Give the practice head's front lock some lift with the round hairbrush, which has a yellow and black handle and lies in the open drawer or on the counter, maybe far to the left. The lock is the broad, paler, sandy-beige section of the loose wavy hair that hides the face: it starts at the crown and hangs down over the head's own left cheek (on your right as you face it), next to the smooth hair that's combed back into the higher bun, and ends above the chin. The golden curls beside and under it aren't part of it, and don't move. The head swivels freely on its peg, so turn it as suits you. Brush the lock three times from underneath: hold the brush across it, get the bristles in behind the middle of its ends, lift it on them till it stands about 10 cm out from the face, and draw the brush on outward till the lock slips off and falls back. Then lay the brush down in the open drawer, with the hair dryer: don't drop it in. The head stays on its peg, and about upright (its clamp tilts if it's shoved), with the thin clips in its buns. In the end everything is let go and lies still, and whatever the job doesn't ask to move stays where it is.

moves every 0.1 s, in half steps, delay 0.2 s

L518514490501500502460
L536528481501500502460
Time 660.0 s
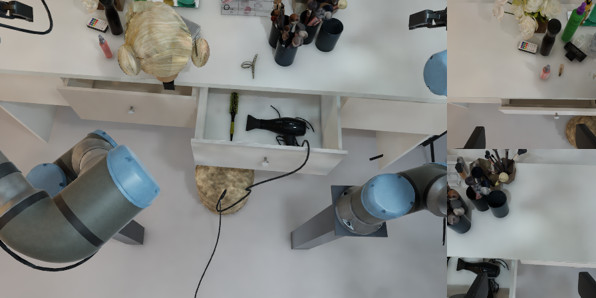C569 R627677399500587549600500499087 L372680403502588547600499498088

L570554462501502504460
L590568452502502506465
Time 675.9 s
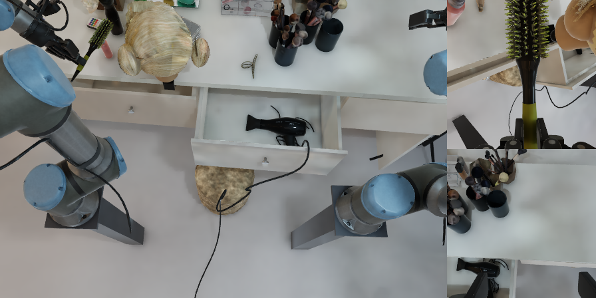C569 R627677399500587549600500499087 L394744410555582484575443468015

L582538480500508500490
L584510475
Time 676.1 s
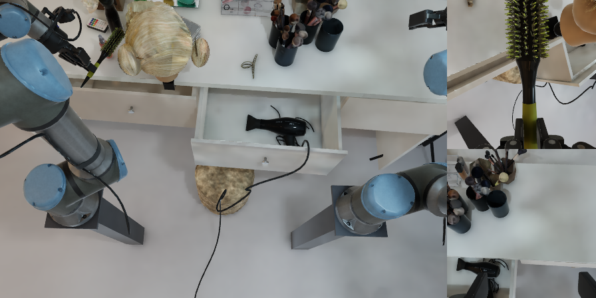C569 R627677399500587549600500499087 L400751410554582481573443463015

L579502477
L552488485
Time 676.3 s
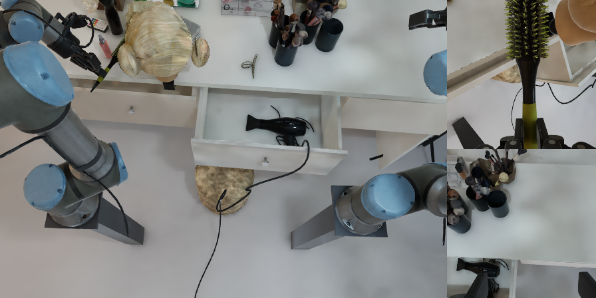C569 R627677399500587549600500499087 L408753407554582481573443462015

L529476491
L501464502
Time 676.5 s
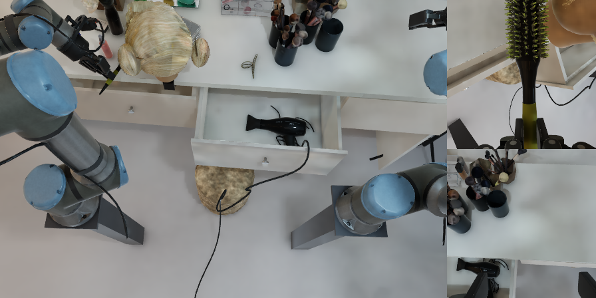C569 R627677399500587549600500499087 L414752405554582481573443462015

L491458505
L485454506
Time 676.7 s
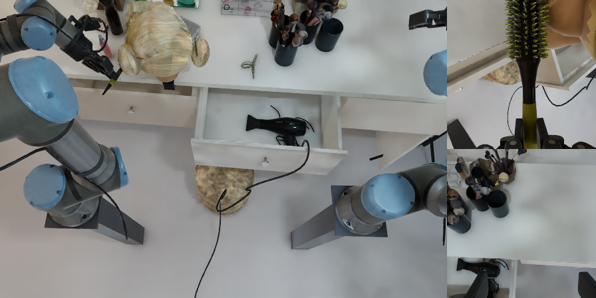C569 R627677399500587549600500499087 L415749405554582481573443462015

L485454506
L487452506
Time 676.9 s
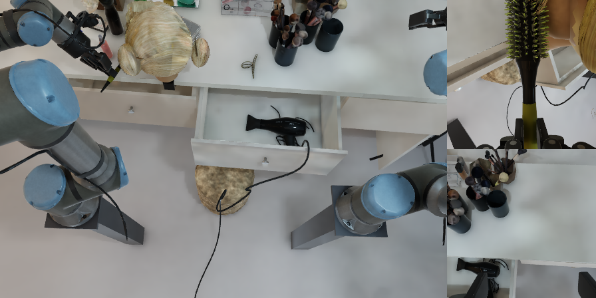C569 R627677399500587549600500499087 L414746406554582481573443463015

L489450505
L492442507
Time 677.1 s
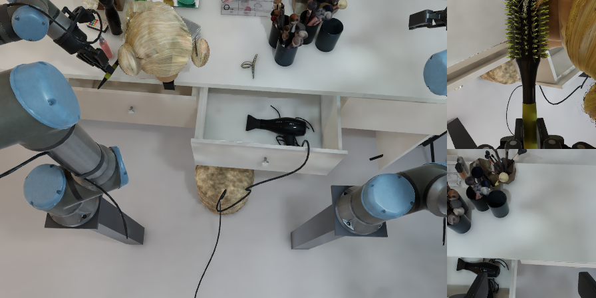C569 R627677399500587549600500499087 L413741406554582481573443463015

L493436511
L491426513
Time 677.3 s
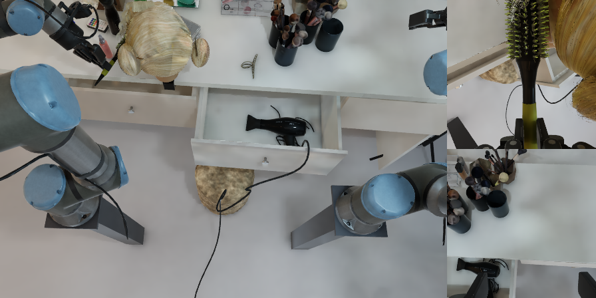C569 R627677399500587549600500499087 L412737407554582481573443463015

L490420515500498500490
L494420514500486500490
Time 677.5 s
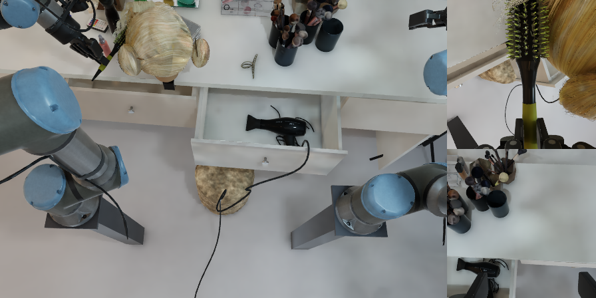C569 R627677399500587549600500499087 L411730408554582481573443463015

L498422513500476500490
L503436510502464499490
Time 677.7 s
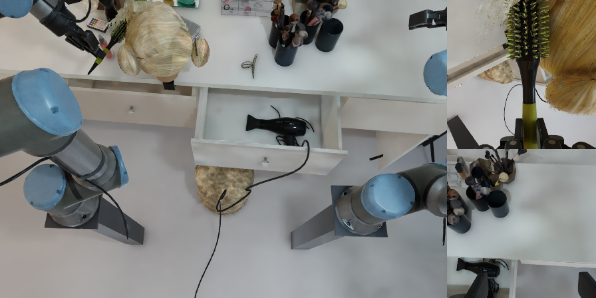C569 R627677399500587549600500499087 L411723409555582481574443464015

L504446507502462499490
L505462503500464500490
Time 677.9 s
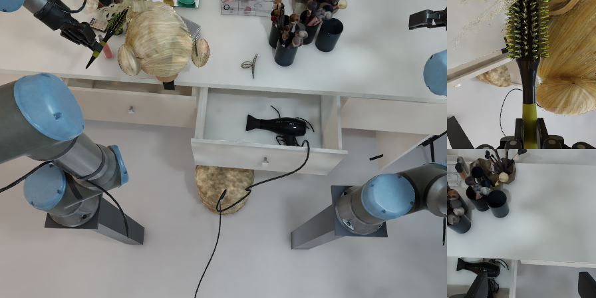C569 R627677399500587549600500499087 L411717410556582487577443471015

L505468503500470500490
L502482501500484500490
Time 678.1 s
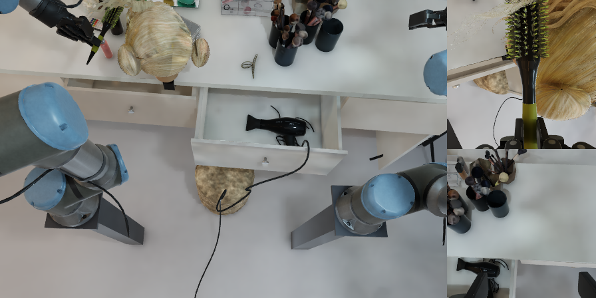C569 R627677399500587549600500499087 L411713411558582494580443481015

L502492501502492499490
hold
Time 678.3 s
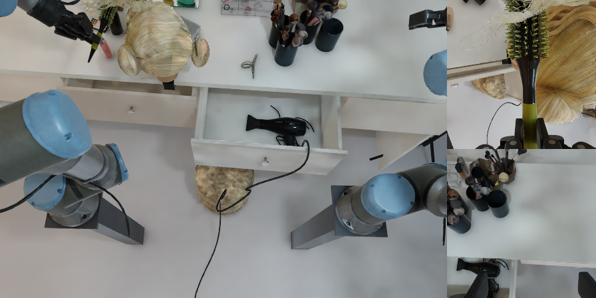C569 R627677399500587549600500499087 L412711411558582499581443487015

hold
hold
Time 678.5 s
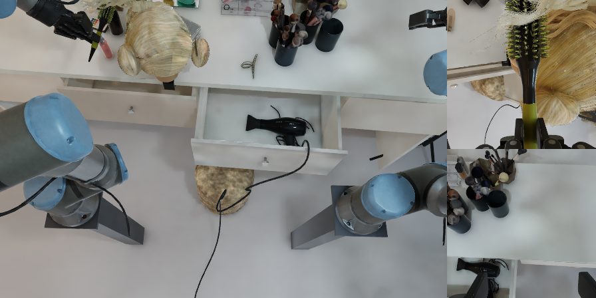C569 R627677399500587549600500499087 L412711411558582499581442487015

hold
L476498497
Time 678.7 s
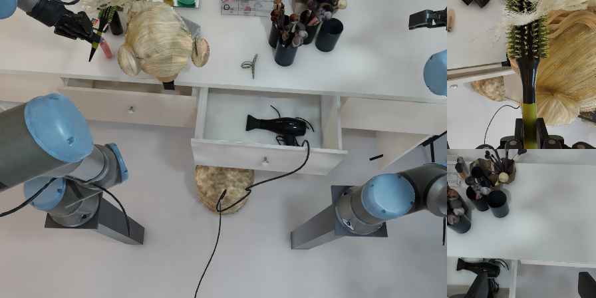C569 R627677399500587549600500499087 L412711411558582499581442487015

L452496491
L421494486
L408492486
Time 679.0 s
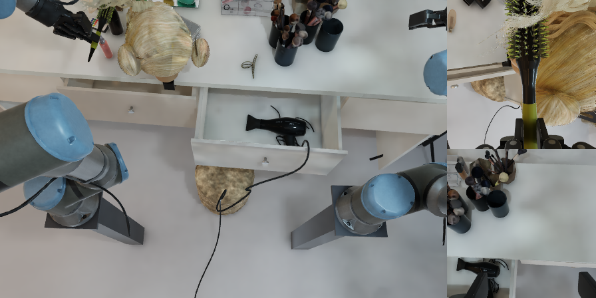C569 R627677399500587549600500499087 L408711410558581499581442487015

L404500487500502500490
L409510488498504501490
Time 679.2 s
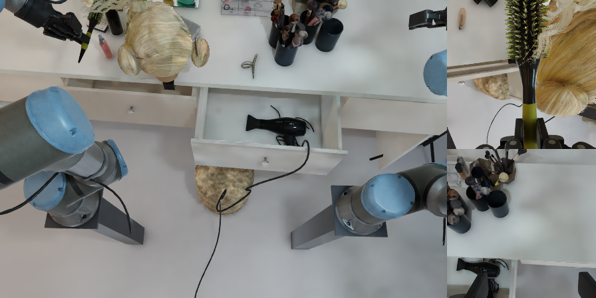C569 R627677399500587549600500499087 L400710409558582499581443487015

L439540493498510501490
L464564498500514500490
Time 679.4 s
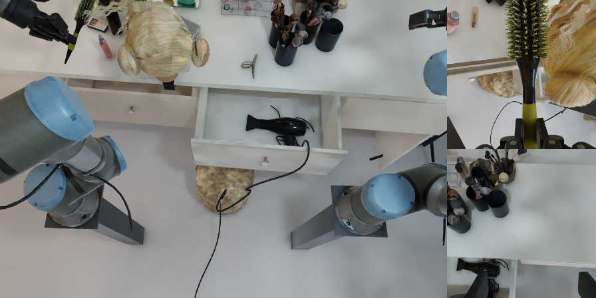C569 R627677399500587549600500499087 L392710408558582499581442486015

L502602508500522500490
L520622511500526500490
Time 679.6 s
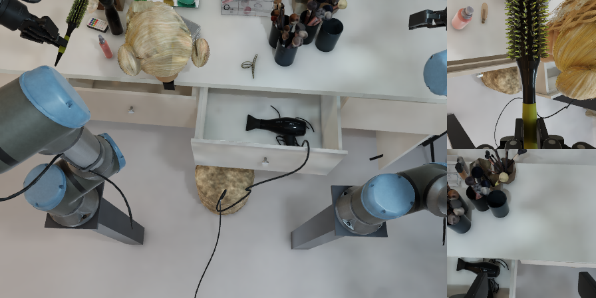C569 R627677399500587549600500499087 L388715408558582496580443483015

L536640514498528501490
L535642513500528500490
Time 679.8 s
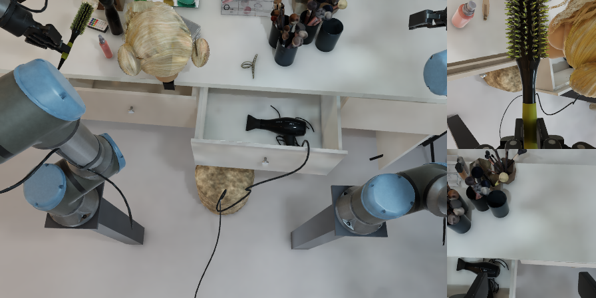C569 R627677399500587549600500499087 L389726409557582492579443477015

L546622507500524500490
L558602499500522500490
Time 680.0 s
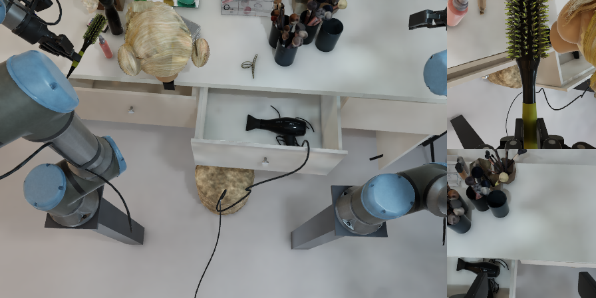C569 R627677399500587549600500499087 L392738410556582487577443471015

L576562488500514500490
L584538479500508500490
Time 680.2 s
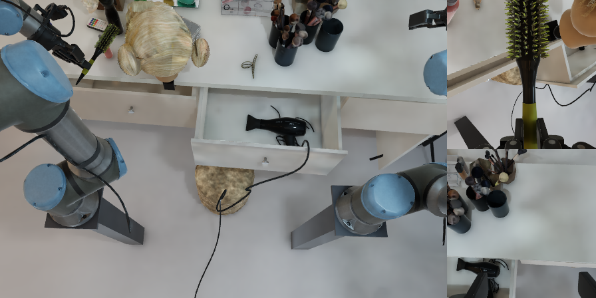C569 R627677399500587549600500499087 L397748410555582483574443465015

L584512475
L579504477
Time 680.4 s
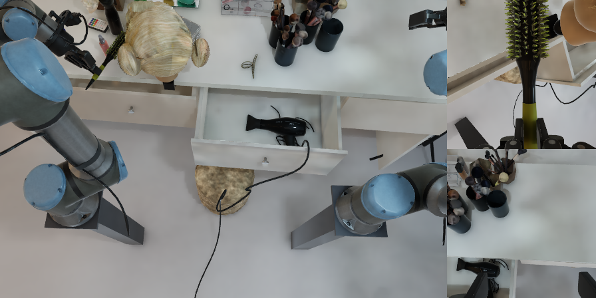C569 R627677399500587549600500499087 L405752409554582481573443463015

L554488484
L531476491
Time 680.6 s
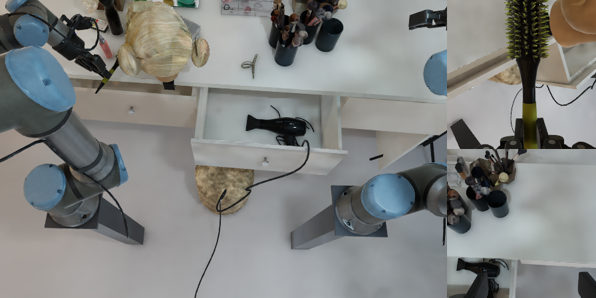C569 R627677399500587549600500499087 L412753406554582481573443463015

L502462499
L490458503
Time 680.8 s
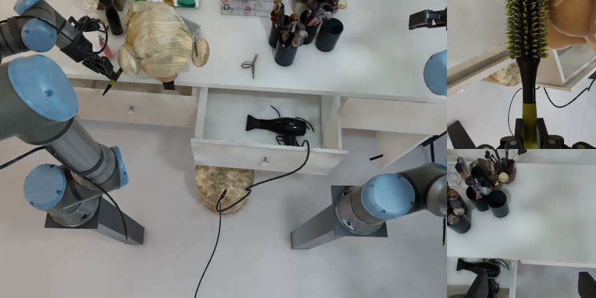C569 R627677399500587549600500499087 L415751405554582481573443463015

L483454507
L485454506
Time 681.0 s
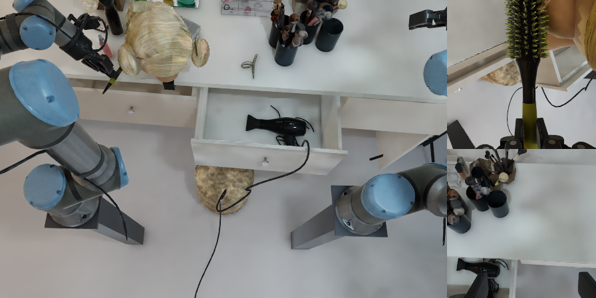C569 R627677399500587549600500499087 L415747406554582481573443463015

L489452505
L491452505
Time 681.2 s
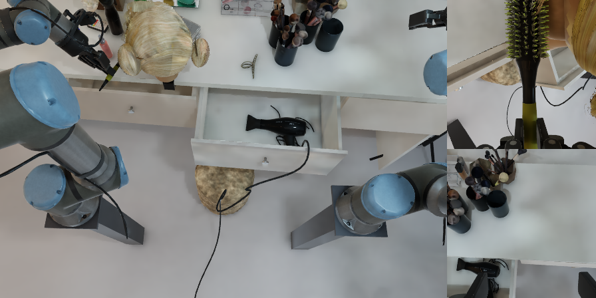C569 R627677399500587549600500499087 L413743406554582481573443463015

L490444507
L491436511
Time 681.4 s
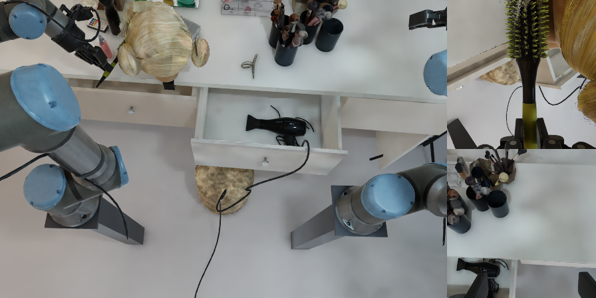C569 R627677399500587549600500499087 L412739407554582481573443463015

L491426513
L492422515500498500490
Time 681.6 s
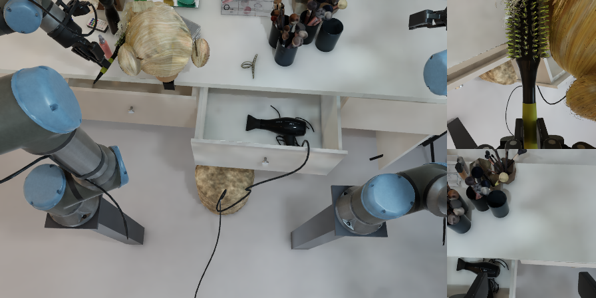C569 R627677399500587549600500499087 L412734407554582481573443463015

L496420514500488500490
L498422513500476500490
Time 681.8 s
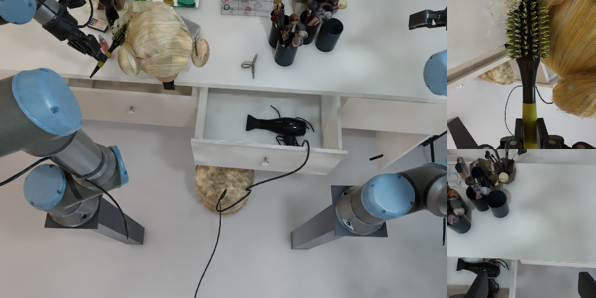C569 R627677399500587549600500499087 L411727409554582481573443463015

L504436507500466500490
L504448505500462500490
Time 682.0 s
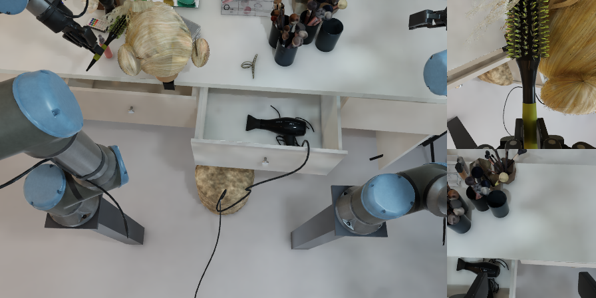C569 R627677399500587549600500499087 L411720410556582485575443467015

L507462502500466500490
L505468503500470500490
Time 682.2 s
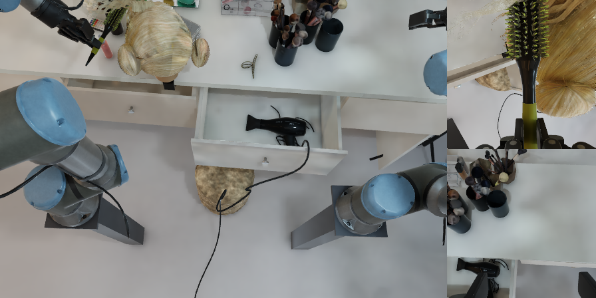C569 R627677399500587549600500499087 L411715410557582491579443476015

L503482503500484500490
L501492502500492500490
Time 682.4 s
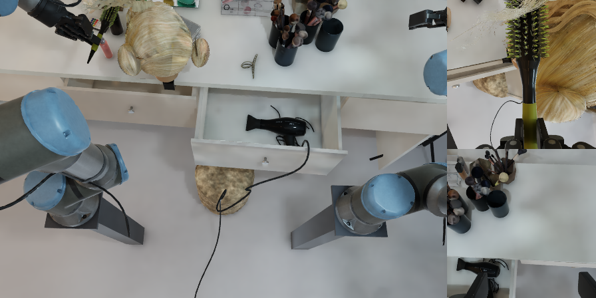C569 R627677399500587549600500499087 L412712411557582497580443484015

hold
hold
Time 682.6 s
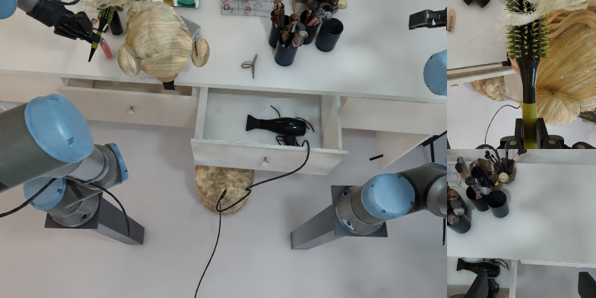C569 R627677399500587549600500499087 L412711411558582499581443487015

hold
L476498497
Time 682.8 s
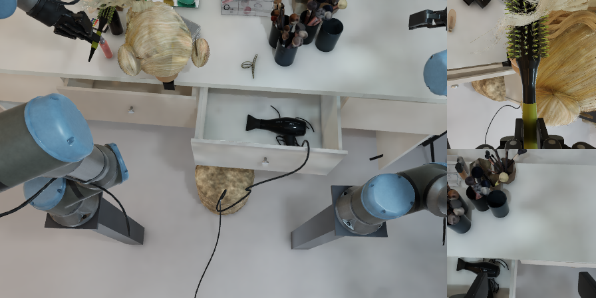C569 R627677399500587549600500499087 L412711411558582499581443487015

L452496491
L421494486
L410494485
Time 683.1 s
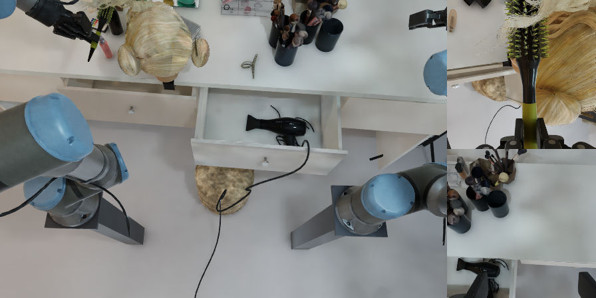C569 R627677399500587549600500499087 L408710410558582499581443487015

L403498481
L404504478499500502490
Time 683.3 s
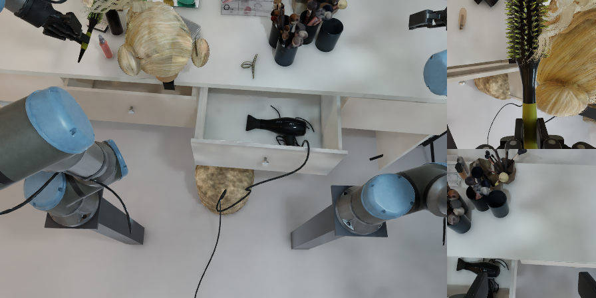C569 R627677399500587549600500499087 L400710409558582499581443487015

L424530462500502513490
L443552448500502521490
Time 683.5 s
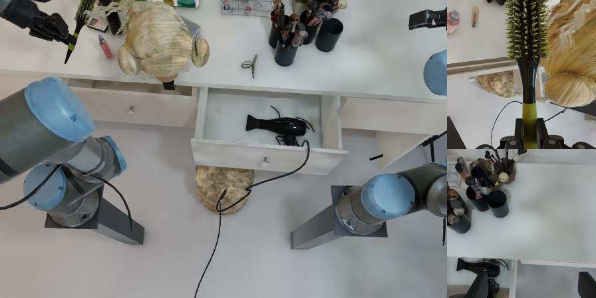C569 R627677399500587549600500499087 L392710407557582499581443487015

L476584426501506531490
L491598415501508537490
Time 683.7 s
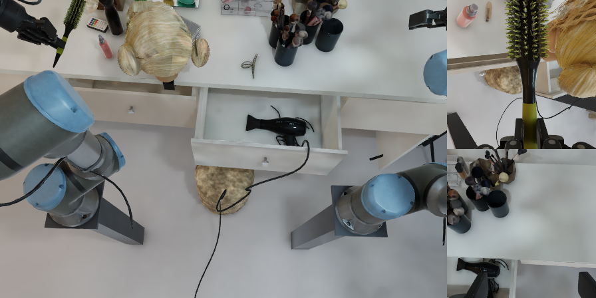C569 R627677399500587549600500499087 L386714403552585499584448486015

L520610404500514542490
L534612402502516543490
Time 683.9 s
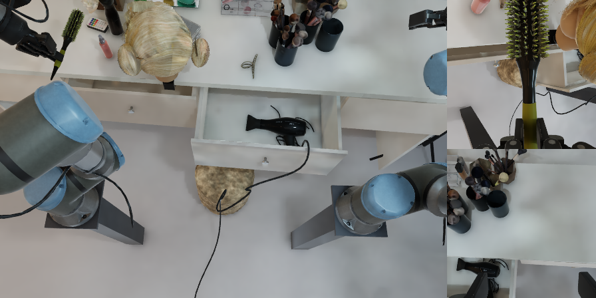C569 R627677399500587549600500499087 L385723396543590498589458484015

L556606402504522543490
L567602403506524542490
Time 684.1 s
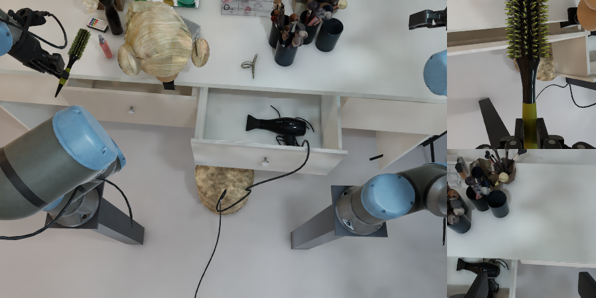C569 R627677399500587549600500499087 L387733387530595496593470480015

L583588408510530541490
L593582412512532540490
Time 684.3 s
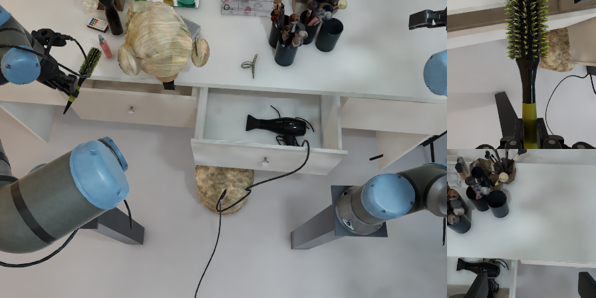C569 R627677399500587549600500499087 L393742378517599496595483472015

L599562425513532536490
L600550435514530531490
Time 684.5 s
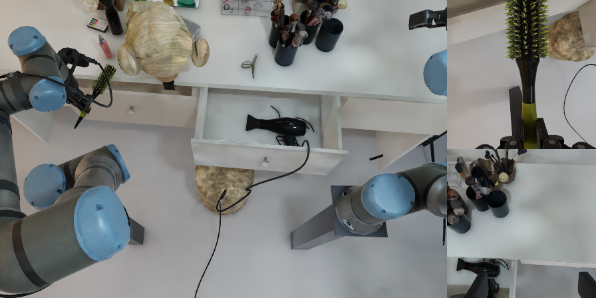C569 R627677399500587549600500499087 L401750370504600499593496462015

L598534456512530526490
L600530466511530524490
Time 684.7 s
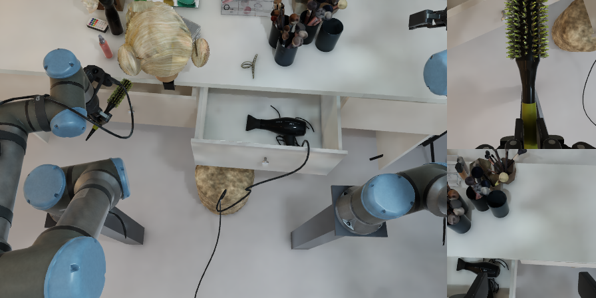C569 R627677399500587549600500499087 L410755364494600503589507454015

L610530484509528524490
L620532496510528526490
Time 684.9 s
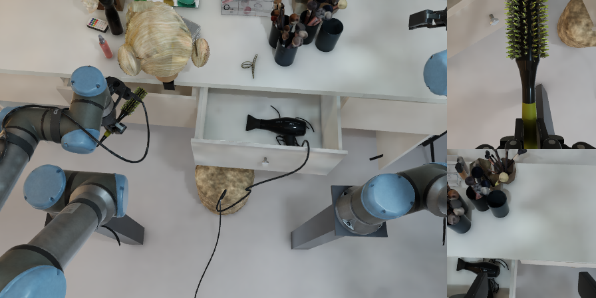C569 R627677399500587549600500499087 L419757361487599508583515446015

L634538516509530531490
L640542527507530531490
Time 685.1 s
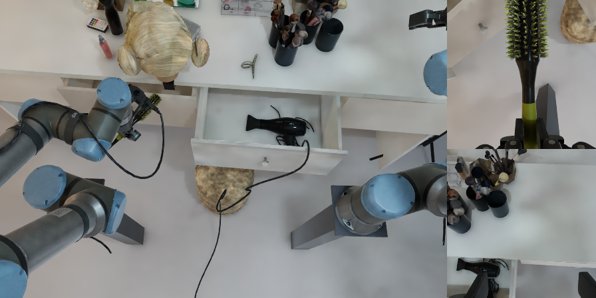C569 R627677399500587549600500499087 L430760360480597512576524440015

L640546542507526529490
L635546546504524528490
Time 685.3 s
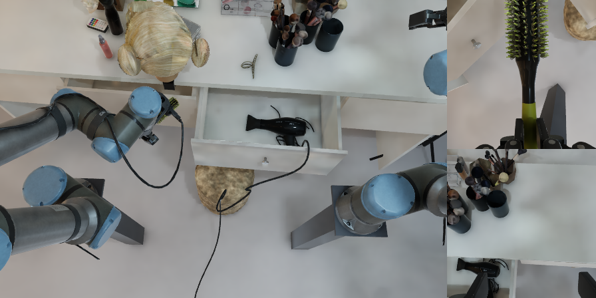C569 R627677399500587549600500499087 L442764362472594517567532434015

L623548549505518525490
L617550549505516525490
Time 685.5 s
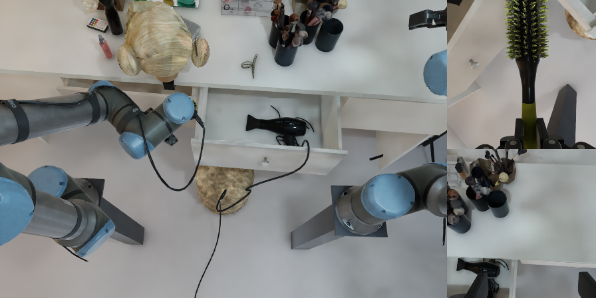C569 R627677399500587549600500499087 L455768366465591521559539430015

L602554549504512522490
L598554548504510520490
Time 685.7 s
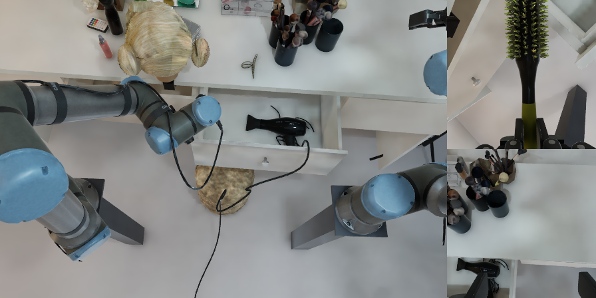C569 R627677399500587549600500499087 L465772371459588525552545427015

L590554548507506517490
L590554550510504514490
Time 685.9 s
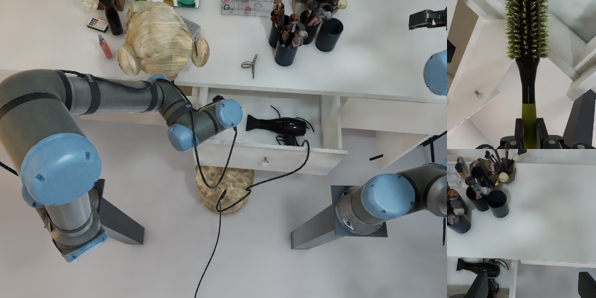C569 R627677399500587549600500499087 L474777375455585527547548426015

L587556553514500511490
L585558556514496506490
